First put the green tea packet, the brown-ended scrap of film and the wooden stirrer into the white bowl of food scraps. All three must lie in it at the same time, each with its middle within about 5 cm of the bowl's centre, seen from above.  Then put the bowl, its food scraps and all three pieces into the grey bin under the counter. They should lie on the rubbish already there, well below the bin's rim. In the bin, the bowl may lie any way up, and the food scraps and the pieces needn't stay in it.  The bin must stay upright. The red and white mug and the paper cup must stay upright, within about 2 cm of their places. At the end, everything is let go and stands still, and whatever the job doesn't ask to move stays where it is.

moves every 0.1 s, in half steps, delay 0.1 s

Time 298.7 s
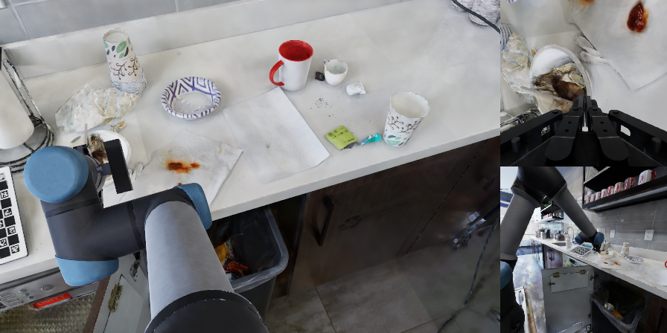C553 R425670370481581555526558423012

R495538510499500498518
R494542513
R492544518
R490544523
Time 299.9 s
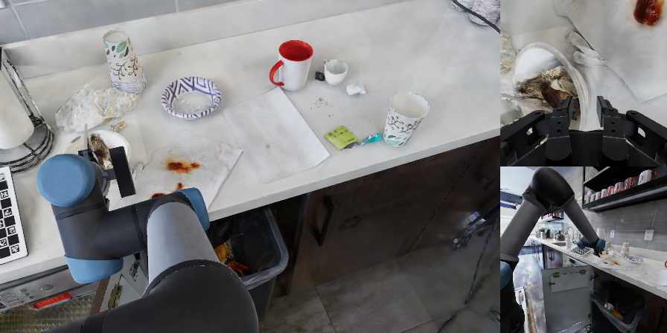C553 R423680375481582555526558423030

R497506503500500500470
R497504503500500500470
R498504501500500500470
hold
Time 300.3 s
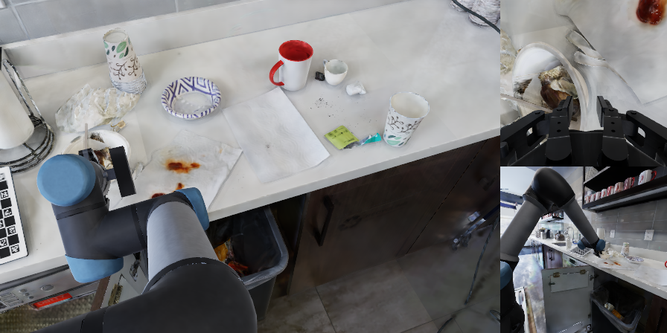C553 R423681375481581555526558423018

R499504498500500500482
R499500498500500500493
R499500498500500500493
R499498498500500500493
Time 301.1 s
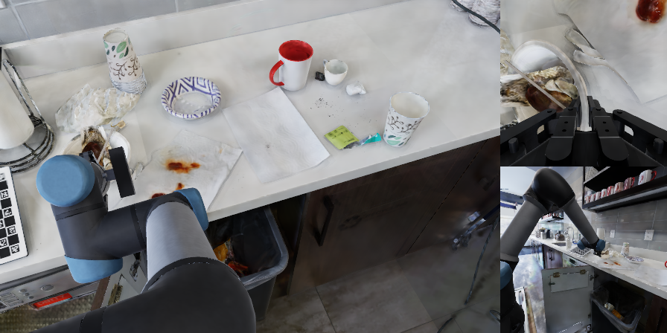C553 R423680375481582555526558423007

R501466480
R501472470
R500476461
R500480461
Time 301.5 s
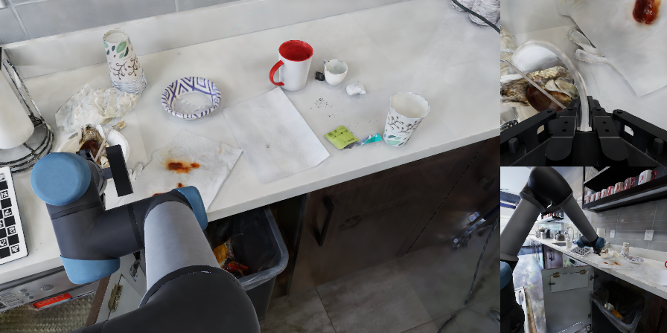C553 R423677372482582555526558423007

R501484459
R501486459
R500490457
R501490459
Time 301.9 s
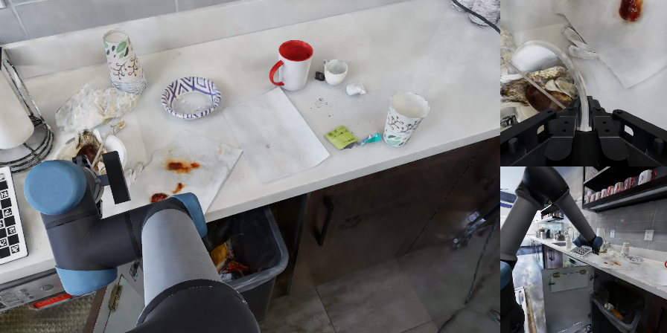C553 R423676367482582554526558423007

R500492468
R501492470
R500492472
R500492472
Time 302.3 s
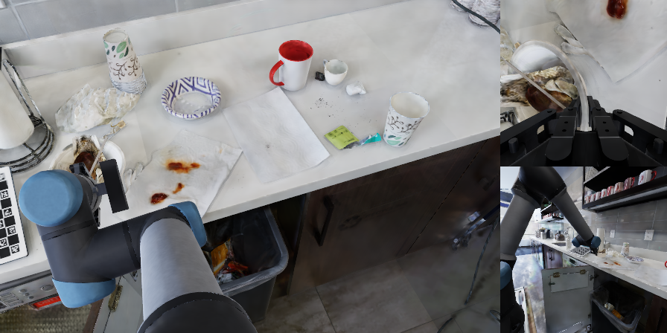C553 R423676363482582554526557423007

R500492472
R501492474
R501492476
R500494478
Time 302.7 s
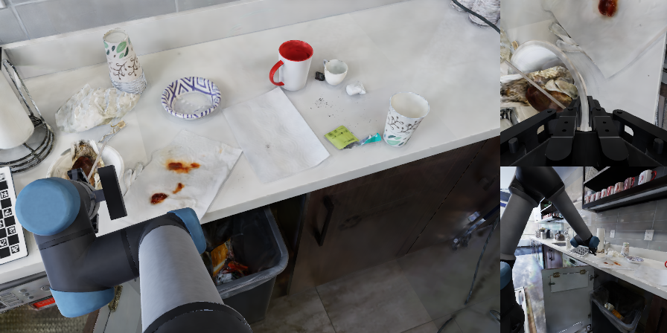C553 R423676360482582554526557423007

R500494483
R501494485
R499494487
R499496487
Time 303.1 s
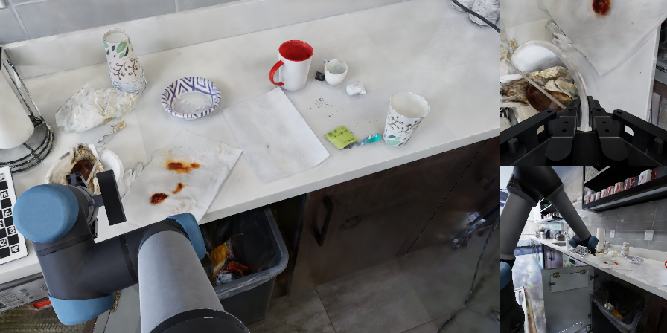C553 R423676358482582554526557423007

R500496489
R500496489
R500496489
R501496491
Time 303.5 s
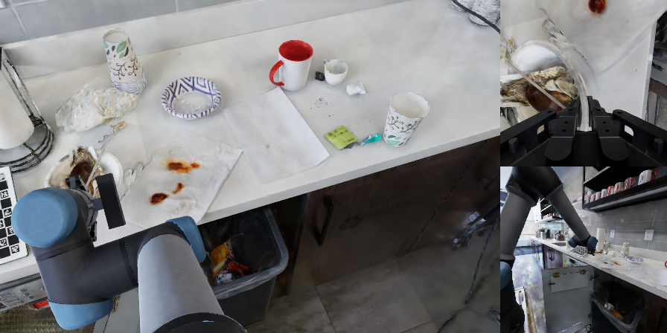C553 R423677356482582554526557423007

R501496491
R501496491
R501494491
R499494492
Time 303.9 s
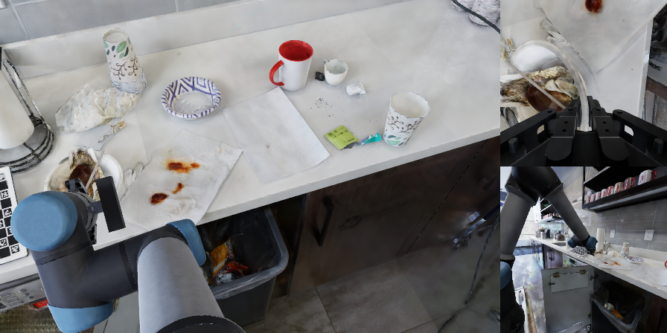C553 R423677355482582554526557423007

R499494492
R500494494
R500496494
R502496493
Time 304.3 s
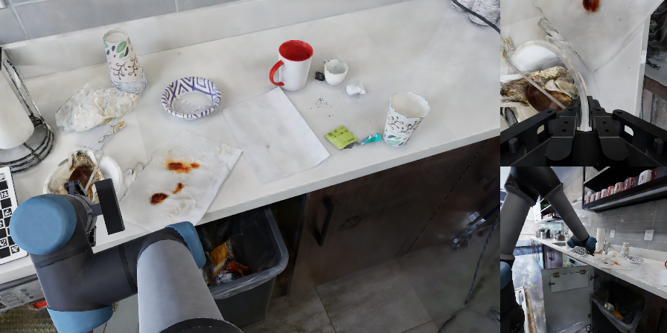C553 R423677354482582554526557423007

R502496493
R500494494
R500494496
R501494497
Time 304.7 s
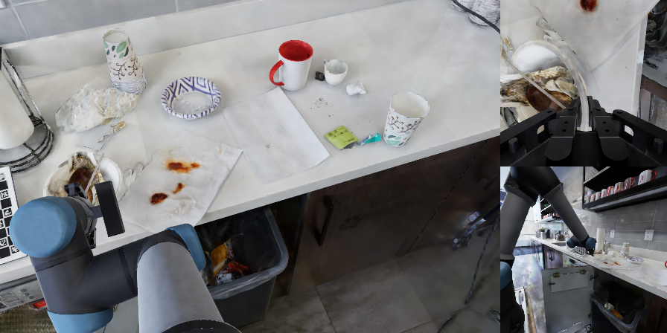C553 R423678353482582554526558423007

R499492498
R500492500
R500492500
R500494500
hold
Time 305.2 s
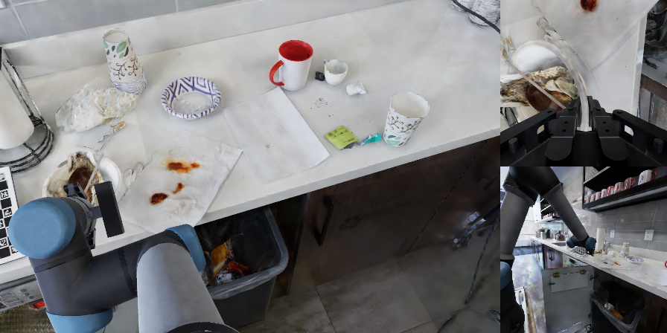C553 R423677353481582555526558423007

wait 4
R500508500
R500514500
R500520500
R500524500
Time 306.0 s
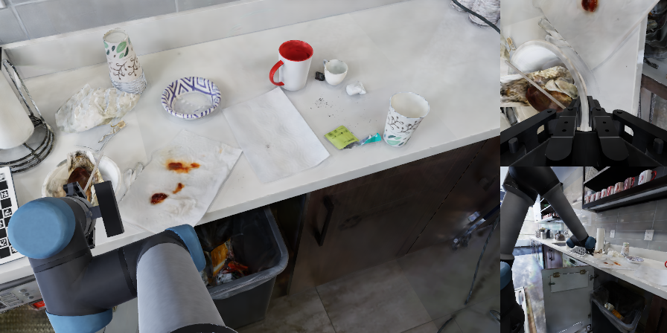C553 R423677353481581555526558423007

R500526500
R500528500
R500522500
R500518500
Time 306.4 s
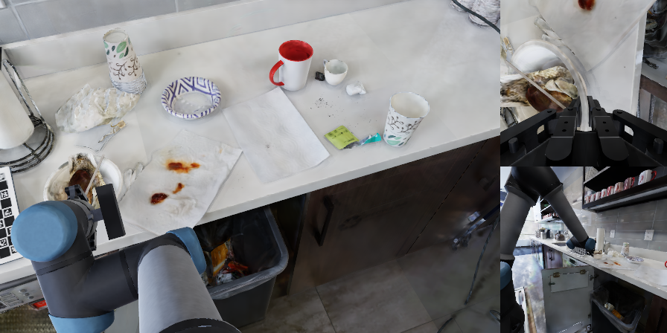C553 R423679353481581555526558423007

R500512500500500500514
R500510500500500500511
R500508500500500500511
R500506500500500500511
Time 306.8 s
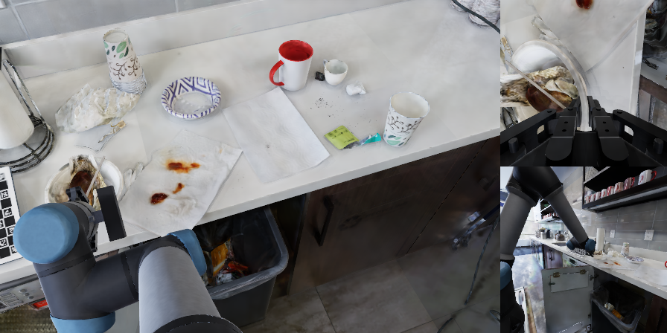C553 R423680353481581555526558423013

R502500493498500501506
R506492487
R507482480
R508470476
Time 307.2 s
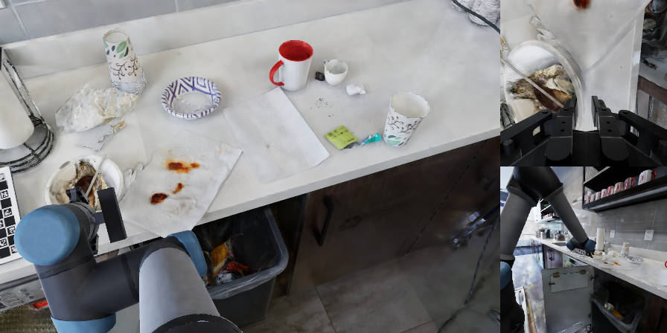C553 R423681352481581555526558423018

R510462475
R508456477500500500512
R507452480500500500512
R506448483500500500512
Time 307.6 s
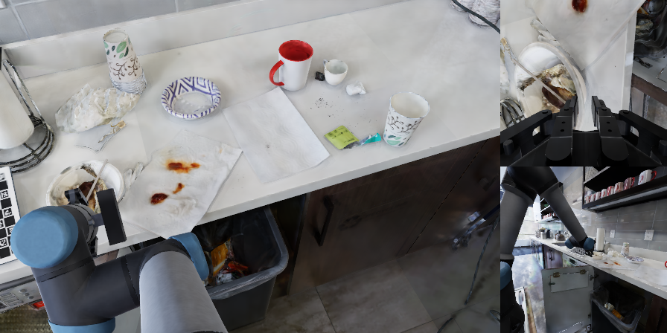C553 R424677350481582555526558423018

R503454486500500500512
R504452488
R503452490
R503448492
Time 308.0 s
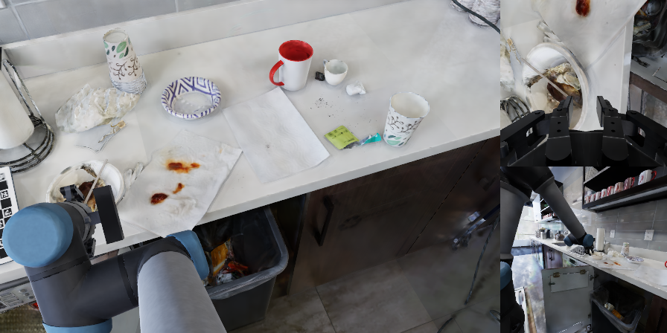C553 R424672348481582554526557422030

R502456495
R501466497
R499476498
R500482500
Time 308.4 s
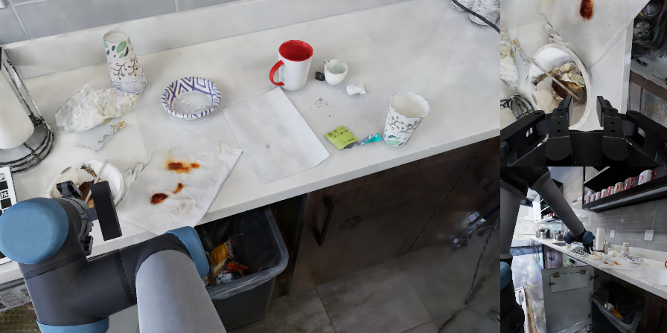C553 R425668347481582554526557422030

R498488501
R498492501
hold
hold
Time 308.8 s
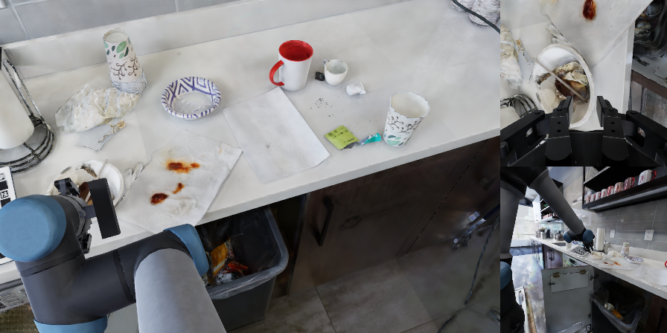C553 R425666347481582555526558423030

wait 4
R500504500
R502504499
R502504499
R502504499
R500504506501500497500
R498502527503498492500
R494500556504496483500
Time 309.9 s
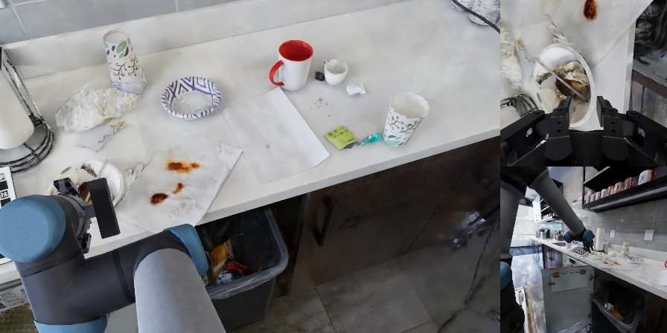C553 R425667348482582555526558423030

R488498591507490474500
R484498624509486462500
R480498652509482451500
R476502675509480441500
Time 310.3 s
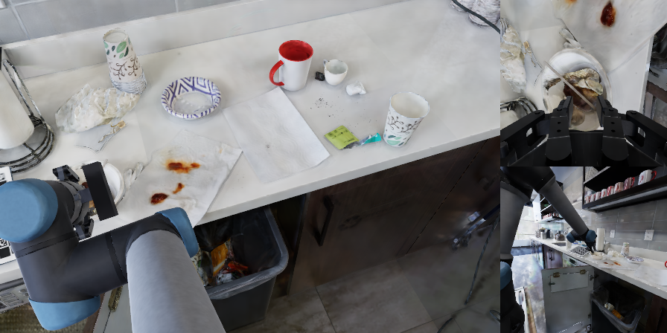C553 R423667359489582557536556426030

R473504689510478432500
R469508697508476426500
R468512695506474422500
R468514688506474421500
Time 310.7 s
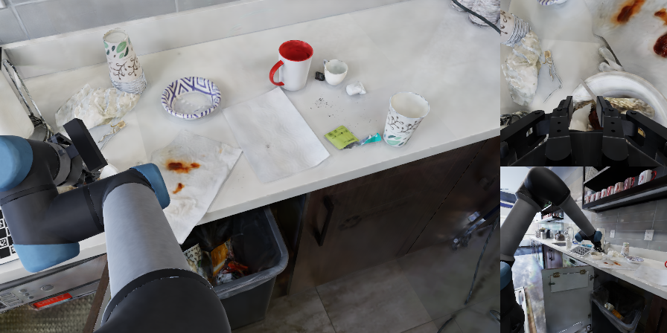C553 R420668382507580560557546432030

R469518675502474422500
R469520658500476423500
R472520638498478428500
R475520617497480432500
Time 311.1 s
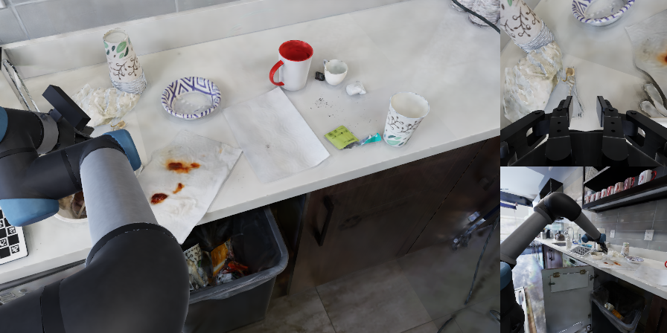C553 R417670403525574562576525440030

R479518594496482441500
R483516573496486452500
R487512550497490465500
R493508531498494477500
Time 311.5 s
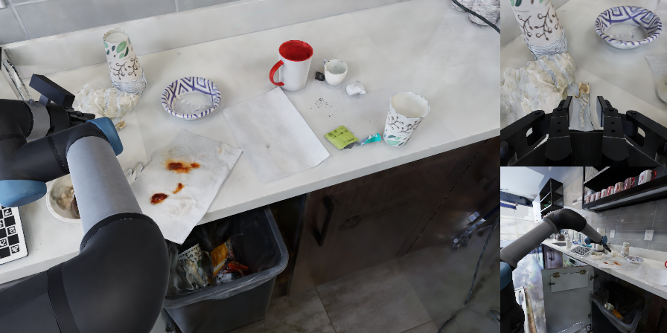C553 R414672414538567564583505445030

R496504517497496486500
R497502508499498492500
R497500503
hold
